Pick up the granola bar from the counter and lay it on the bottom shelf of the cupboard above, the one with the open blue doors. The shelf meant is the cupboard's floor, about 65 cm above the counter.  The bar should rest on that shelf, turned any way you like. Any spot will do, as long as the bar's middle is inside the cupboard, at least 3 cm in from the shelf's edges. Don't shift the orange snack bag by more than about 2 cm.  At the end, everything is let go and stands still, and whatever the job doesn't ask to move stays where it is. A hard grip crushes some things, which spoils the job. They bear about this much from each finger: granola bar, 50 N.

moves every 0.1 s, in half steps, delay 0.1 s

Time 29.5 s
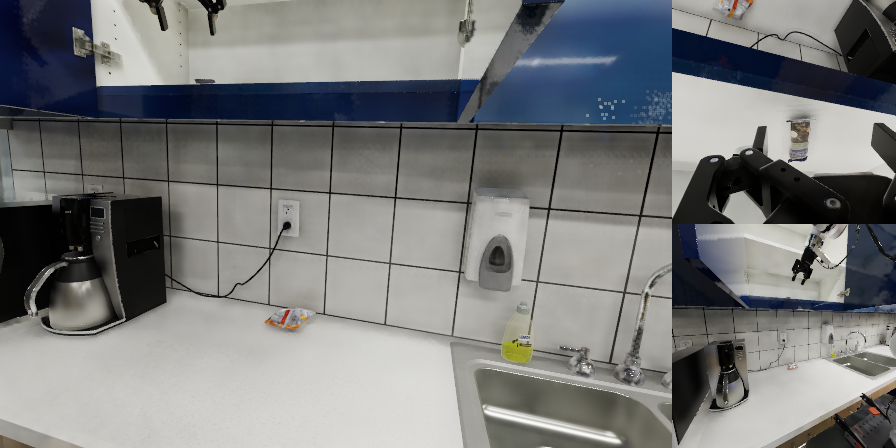C510 R428442425494582557400499490087e412439279

R501496502
R501494502
R501494502
R501496502
hold
hold
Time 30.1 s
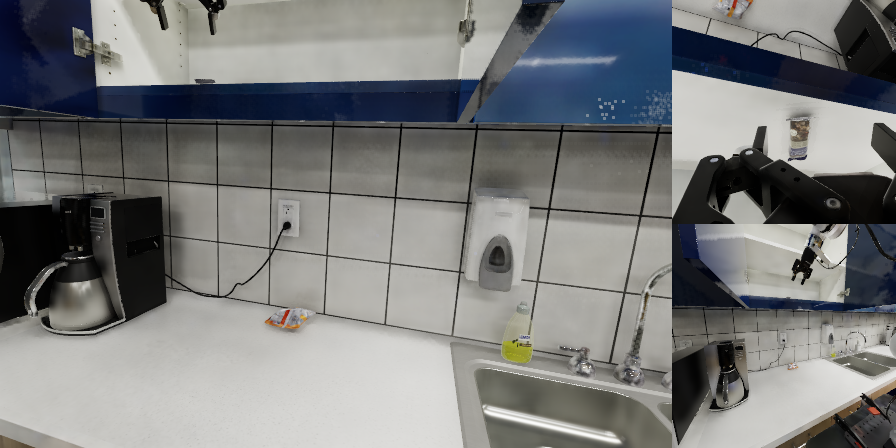C510 R428442425493582557401499490087e412439280

hold
hold
hold
hold
hold
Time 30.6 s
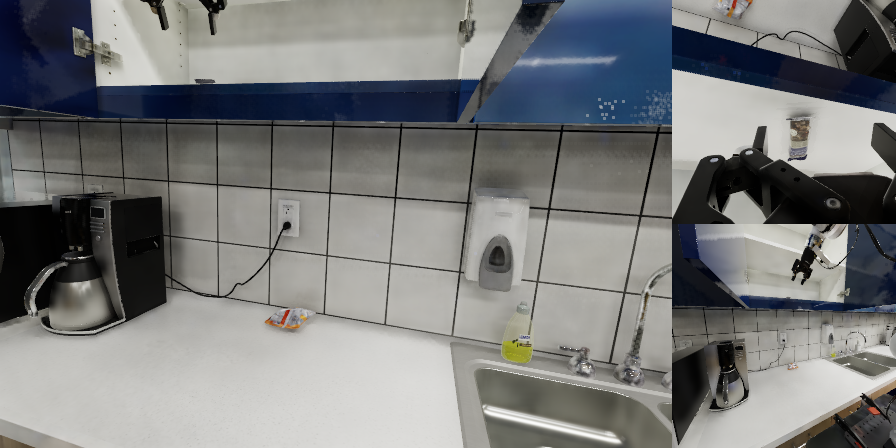C510 R428442425493582557401499490087e412439280

hold
hold
hold
hold
hold
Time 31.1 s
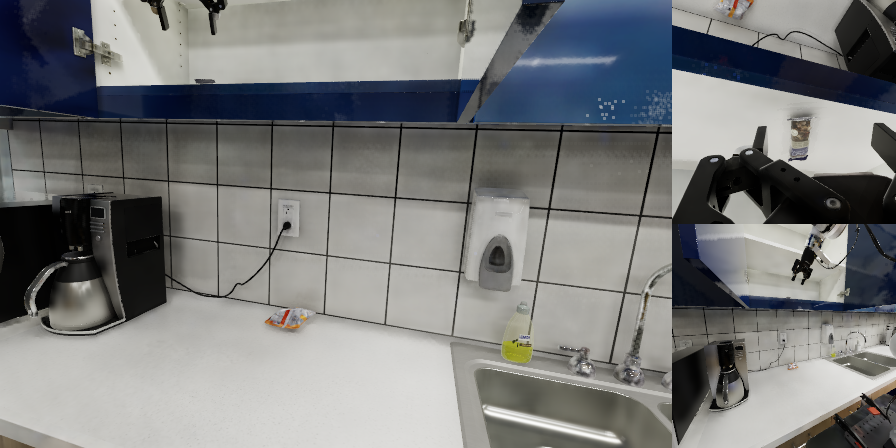C510 R428442425494582557401499490087e412439280

hold
hold
hold
hold
hold
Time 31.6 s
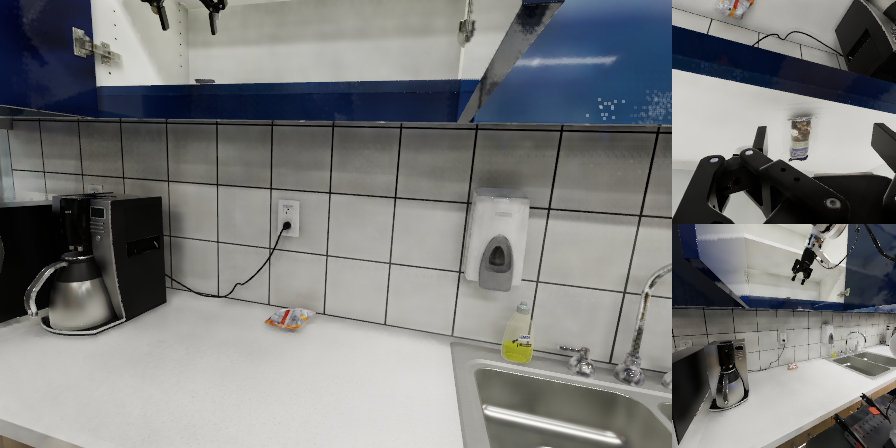C510 R428442425494582557401499490087e412439280

done
